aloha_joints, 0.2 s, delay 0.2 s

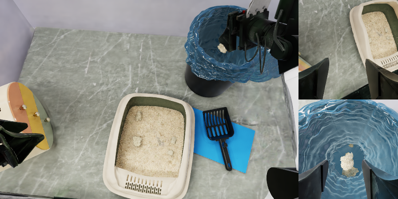R joints 5 122 131 -46 -19 -13, 553 -214 280, 73 38 -58, 46 -89 0, 58. L joints 24 55 73 -65 46 20, 227 280 308, 73 -47 -50, -38 -88 27, 59. Camera 156 -5 770, 34 3 -94, 8 -100 0
[0.417, 0.964, 1.270, -1.128, 0.802, 0.355, 0.69, 0.082, 2.126, 2.281, -0.804, -0.325, -0.235, 0.67]

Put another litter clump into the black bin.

[0.417, 0.964, 1.270, -1.128, 0.802, 0.355, 0.70, 0.083, 2.129, 2.298, -0.820, -0.321, -0.242, 0.72]
